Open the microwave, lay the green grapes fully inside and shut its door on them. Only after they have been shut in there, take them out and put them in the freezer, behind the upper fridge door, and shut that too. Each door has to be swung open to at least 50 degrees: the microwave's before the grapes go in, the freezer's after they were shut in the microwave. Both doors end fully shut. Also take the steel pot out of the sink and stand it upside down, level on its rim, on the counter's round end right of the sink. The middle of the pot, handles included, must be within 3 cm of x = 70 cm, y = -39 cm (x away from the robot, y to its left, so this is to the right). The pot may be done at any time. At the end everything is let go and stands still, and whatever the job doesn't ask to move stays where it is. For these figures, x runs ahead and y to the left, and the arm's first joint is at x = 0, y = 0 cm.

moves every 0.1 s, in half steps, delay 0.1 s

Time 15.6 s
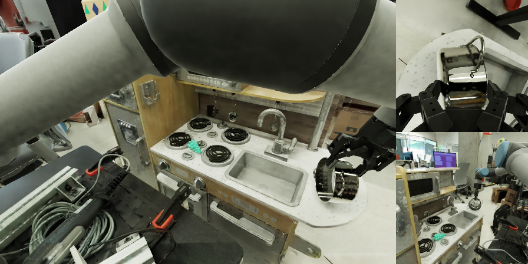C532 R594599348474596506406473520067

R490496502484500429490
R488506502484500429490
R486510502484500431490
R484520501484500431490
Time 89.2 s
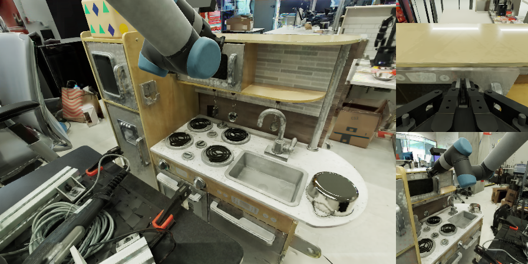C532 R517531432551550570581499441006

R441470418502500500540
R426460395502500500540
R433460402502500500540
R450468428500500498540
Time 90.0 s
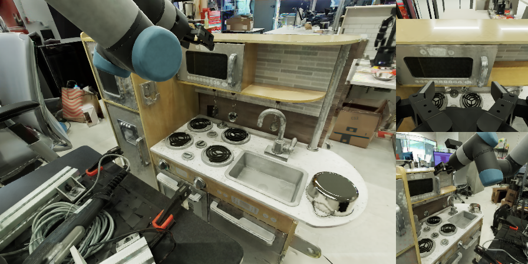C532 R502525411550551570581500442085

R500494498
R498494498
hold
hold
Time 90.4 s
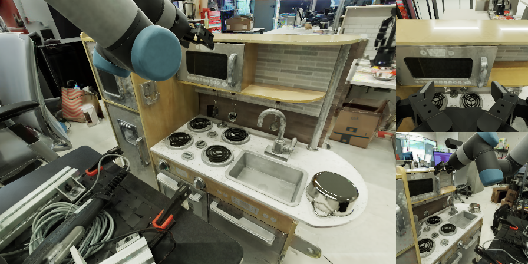C532 R502524411551550570581500442085

hold
hold
hold
hold
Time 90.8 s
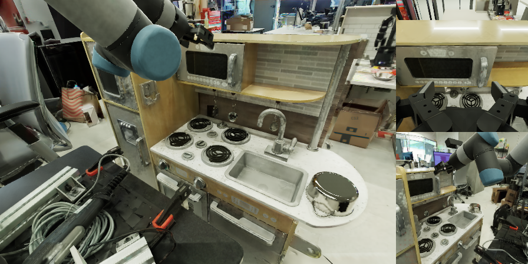C532 R502524410551550570581500442085

hold
hold
hold
hold
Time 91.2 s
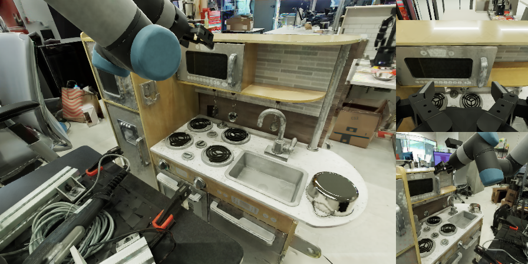C532 R502524410551550570581499442085

hold
hold
hold
hold
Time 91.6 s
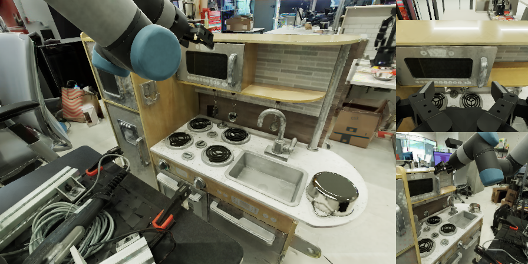C532 R502524410551550570581499442085

done
